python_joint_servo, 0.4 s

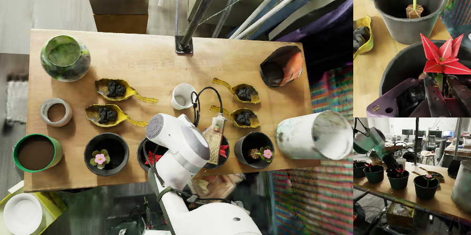R joints 23 13 -15 -131 -47 113 -37, 451 -100 72, -18 -74 -65, -97 24 -1, 7. Camera 444 211 842, 16 -21 -97, -2 -98 21
arm.servo_j([0.398, 0.225, -0.257, -2.295, -0.821, 1.976, -0.649])
arm.gripper.move(0.007)

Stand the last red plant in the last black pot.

arm.servo_j([0.404, 0.232, -0.257, -2.289, -0.816, 1.965, -0.654])
arm.gripper.move(0.019)
